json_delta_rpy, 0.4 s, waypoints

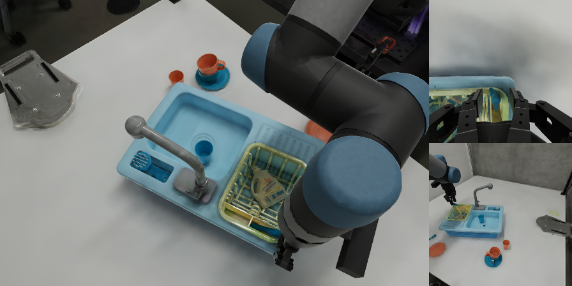R 648 216 143, 1 0 -100, 93 36 1, 37. Camera 795 203 685, -29 -34 -89, -74 67 -2

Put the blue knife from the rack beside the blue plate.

{"arm": {"position": {"x": -1.2, "y": -0.5, "z": -11.2}, "rotation": {"roll": 0.0, "pitch": 0.2, "yaw": 0.1}}}
